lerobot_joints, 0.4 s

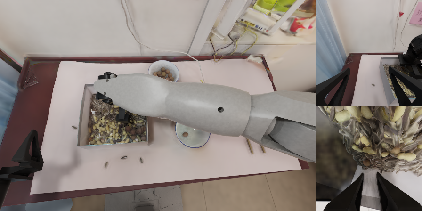R joints -56 -19 90 84 57 8 81, 566 43 67, 36 -20 -91, 15 98 -15, 31. L joints -43 4 11 -135 9 11 6, 378 295 244, 99 1 -14, 1 -100 0, 89. Camera 298 3 603, 38 -11 -92, -6 -99 10
{"right_j1.pos": -56.0, "right_j2.pos": -19.3, "right_j3.pos": 90.0, "right_j4.pos": 84.0, "right_j5.pos": 57.2, "right_j6.pos": 8.2, "right_j7.pos": 80.7, "right_grip.pos": 34, "left_j1.pos": -43.2, "left_j2.pos": 3.5, "left_j3.pos": 11.2, "left_j4.pos": -135.0, "left_j5.pos": 9.4, "left_j6.pos": 10.6, "left_j7.pos": 5.7, "left_grip.pos": 99}

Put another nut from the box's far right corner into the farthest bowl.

{"right_j1.pos": -55.6, "right_j2.pos": -19.5, "right_j3.pos": 90.6, "right_j4.pos": 83.7, "right_j5.pos": 57.9, "right_j6.pos": 7.9, "right_j7.pos": 80.3, "right_grip.pos": 35, "left_j1.pos": -43.2, "left_j2.pos": 3.5, "left_j3.pos": 11.2, "left_j4.pos": -135.0, "left_j5.pos": 9.4, "left_j6.pos": 10.6, "left_j7.pos": 5.7, "left_grip.pos": 99}
